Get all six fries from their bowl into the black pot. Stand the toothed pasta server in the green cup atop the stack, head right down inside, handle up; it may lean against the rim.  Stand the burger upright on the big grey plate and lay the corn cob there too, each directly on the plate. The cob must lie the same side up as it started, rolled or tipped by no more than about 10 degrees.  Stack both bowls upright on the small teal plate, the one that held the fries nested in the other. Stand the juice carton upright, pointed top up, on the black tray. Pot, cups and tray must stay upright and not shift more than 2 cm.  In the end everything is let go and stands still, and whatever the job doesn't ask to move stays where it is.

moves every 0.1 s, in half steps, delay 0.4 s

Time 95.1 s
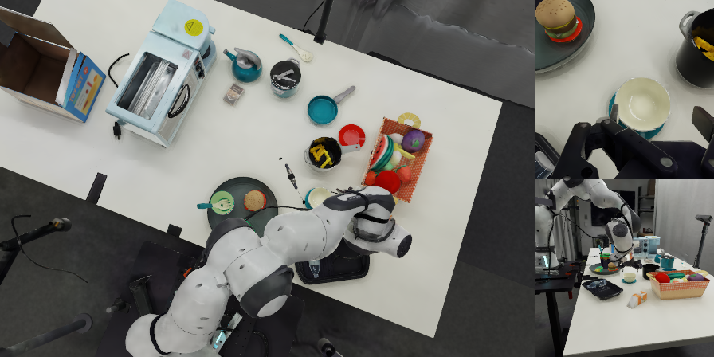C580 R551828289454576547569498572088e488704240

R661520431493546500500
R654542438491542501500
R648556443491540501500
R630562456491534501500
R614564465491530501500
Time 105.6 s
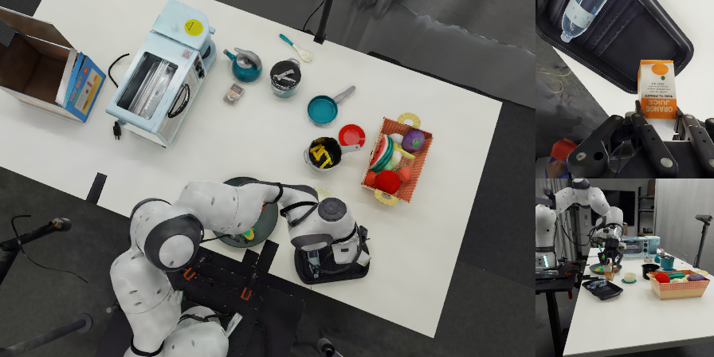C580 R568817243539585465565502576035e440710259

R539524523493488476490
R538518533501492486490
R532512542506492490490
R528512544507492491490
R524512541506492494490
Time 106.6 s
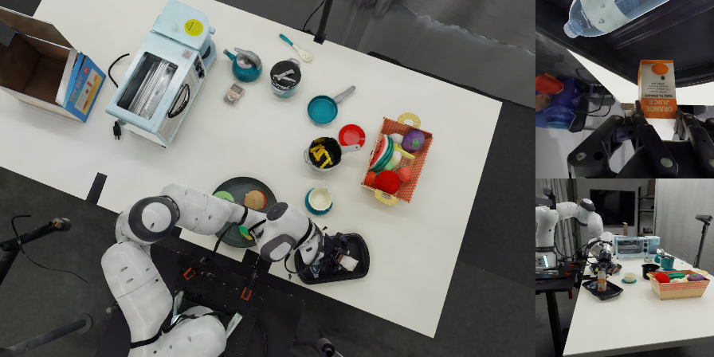C580 R565827236568558455552504585035e421739265

R511504507
R504500502
hold
R496498500
R496498500
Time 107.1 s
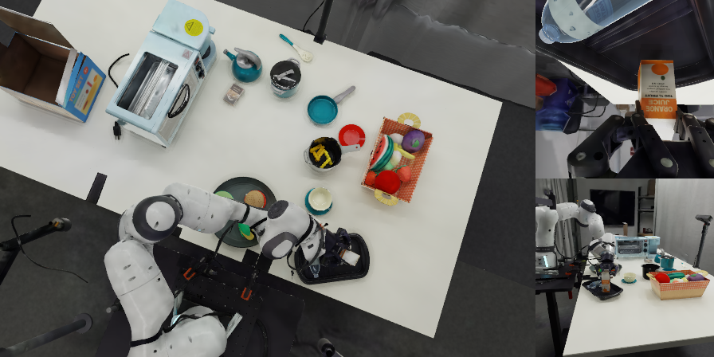C580 R568829240570558458550501587035e423741265

R496498500
R496498500
R496498500
R496498500
R496498500
R496498500
R496498500
R495498499
R495498499
R496498498
R496498498
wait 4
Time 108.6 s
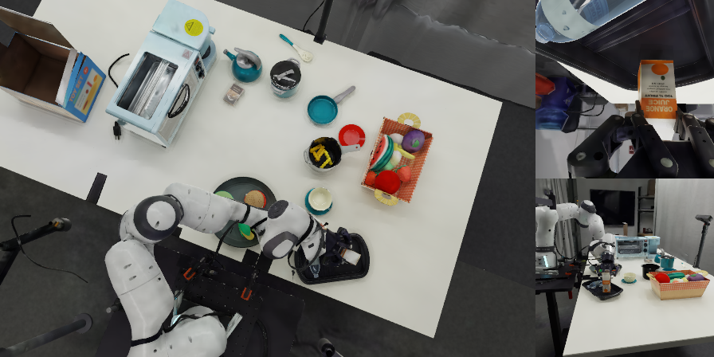C580 R568829240571557459549501587035e423742265

hold
hold
hold
hold
hold
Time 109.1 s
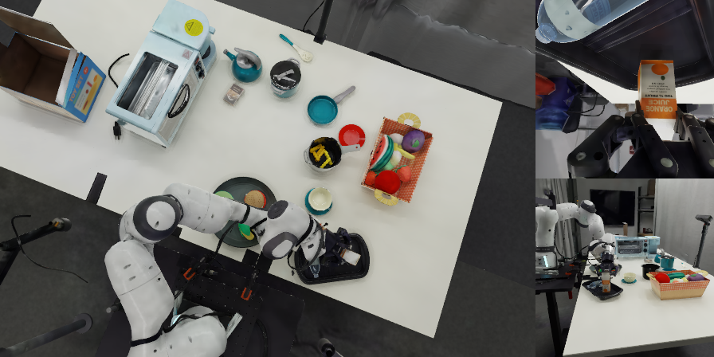C580 R568829240571557459550501587035e423742265

hold
R502506499
R502514499
R502520499
R502526499
R502528499
R504528500
R509524499
R512520500
R512518500501500497540
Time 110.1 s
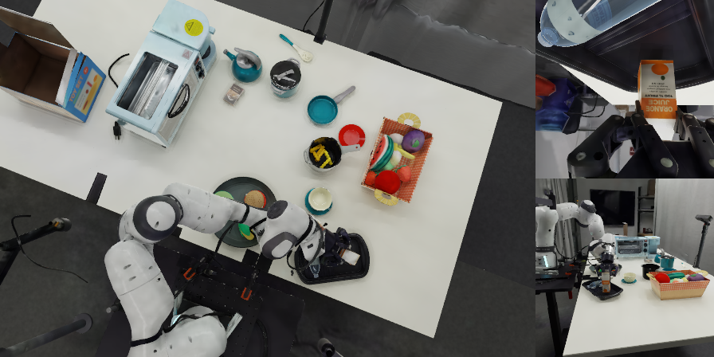C580 R567830240570558459550501587035e423741265

R514516501501500497540
R514516501499500498540
R514514501498500497540
R513508499498500497535
R509504499498498497527
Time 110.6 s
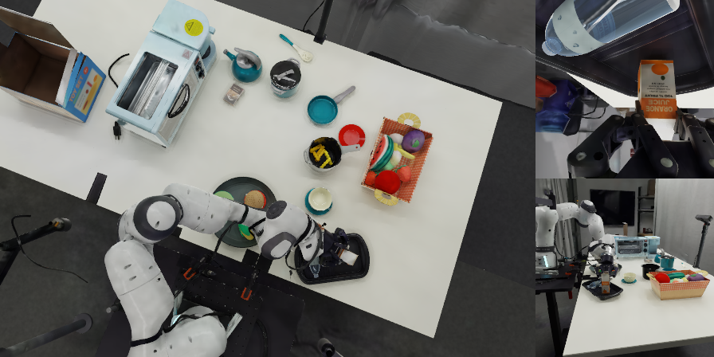C580 R566832240570558459550501586039e423742265

R504502500499498498518
R501498502499498498509
R498498501
R497496502
R497496502
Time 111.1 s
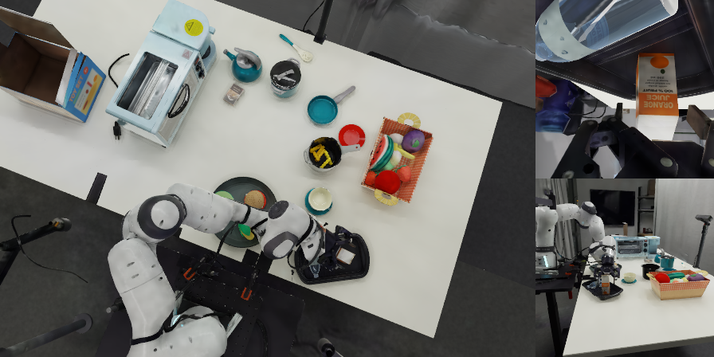C580 R568834240570557458550501586083e424744266

R496496500
R496498500
R496498500
R496498500
R485488506
R473480513
R458466520
R446458523
R438446520500504504500
R434438518500506504500
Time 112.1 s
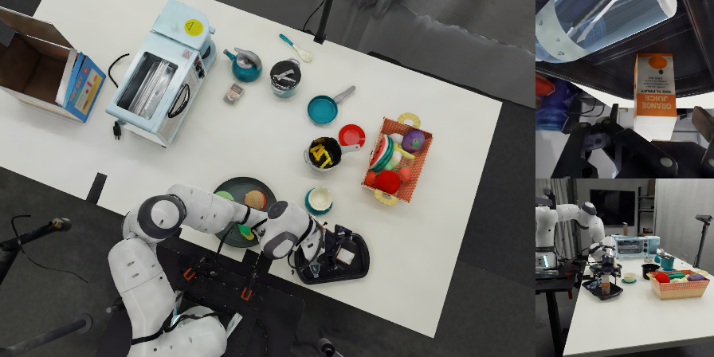C580 R568833241571557459549501587088e423745265

R448442507500506507500
R464448498500506507500
R477468488500506507500
R486484485498506508500
R491494484496506509500
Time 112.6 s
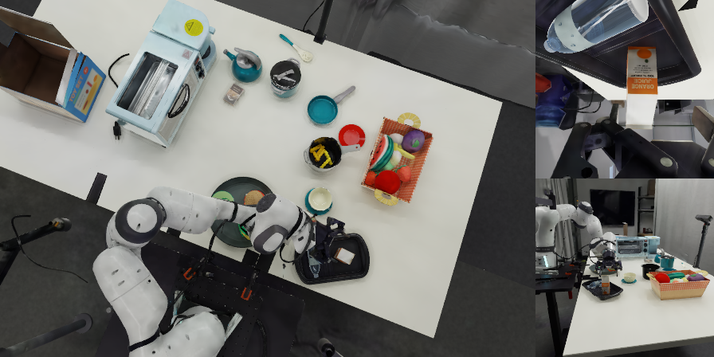C580 R561825247574555461547499588088e412743262

R490498487496504509500
R490500492496504509500
R490500492496504509500
R492498495498504508500
R494498497
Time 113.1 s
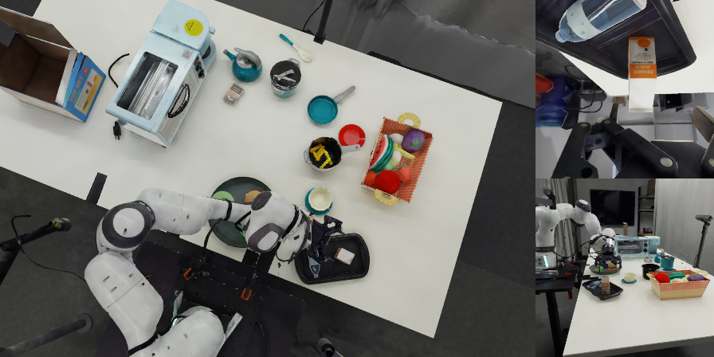C580 R559820248574555461549498587088e407740259

R496500498
hold
hold
R504502500
R504502500
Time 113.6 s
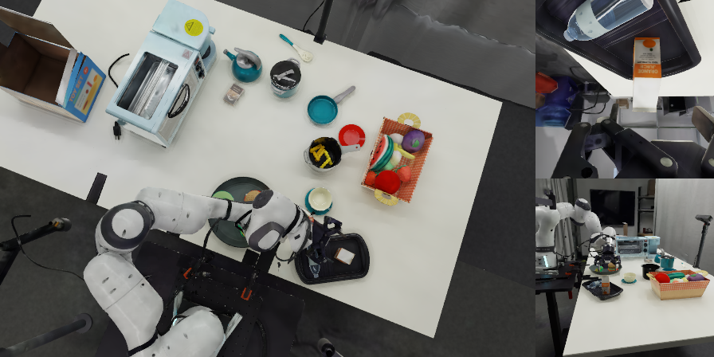C580 R557819247571557458550501587088e408738259

R504502500
R504502502
R504502502
R502502503
R502502503
R502502503
R504502502
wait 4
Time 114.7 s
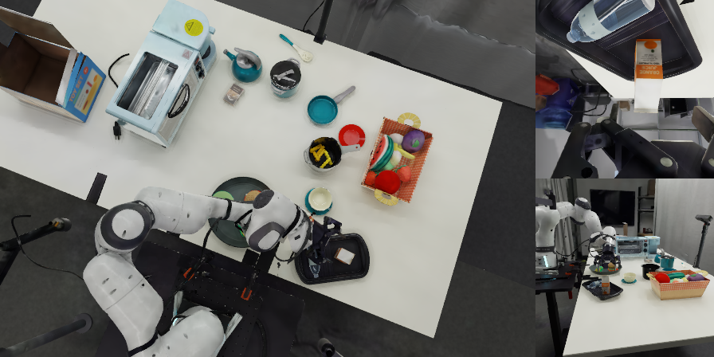C580 R557820246570558458551501586088e408736259

hold
hold
hold
hold
hold
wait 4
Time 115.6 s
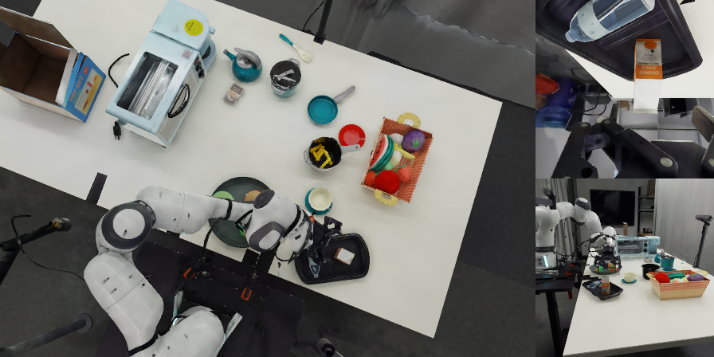C580 R557820246570558458550501586088e408737260

hold
hold
hold
hold
hold
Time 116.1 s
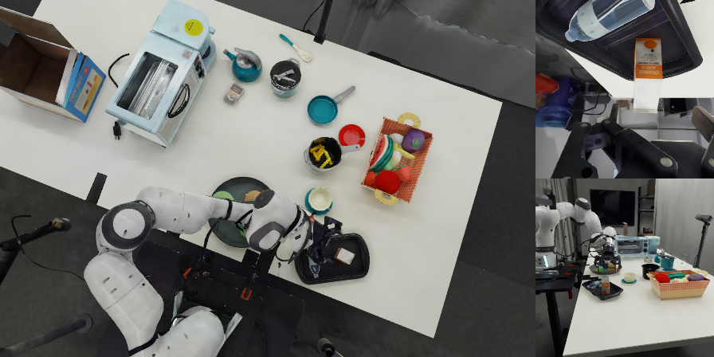C580 R558820246570557458550501586088e408737260

done
